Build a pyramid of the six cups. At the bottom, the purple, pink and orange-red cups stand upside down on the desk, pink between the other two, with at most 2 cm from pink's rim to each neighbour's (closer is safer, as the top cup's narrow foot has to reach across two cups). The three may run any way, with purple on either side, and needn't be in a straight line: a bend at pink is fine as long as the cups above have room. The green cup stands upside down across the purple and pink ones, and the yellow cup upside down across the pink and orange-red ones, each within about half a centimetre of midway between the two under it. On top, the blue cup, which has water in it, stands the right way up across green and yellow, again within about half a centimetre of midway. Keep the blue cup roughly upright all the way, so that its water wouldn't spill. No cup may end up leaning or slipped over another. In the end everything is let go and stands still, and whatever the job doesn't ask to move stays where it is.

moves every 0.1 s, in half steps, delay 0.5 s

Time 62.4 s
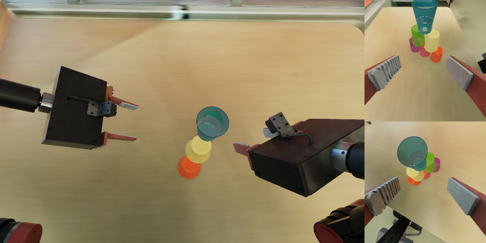C570 R538594274469589534588513546069e574594231 L476607286577563502502501400070e413601229

done
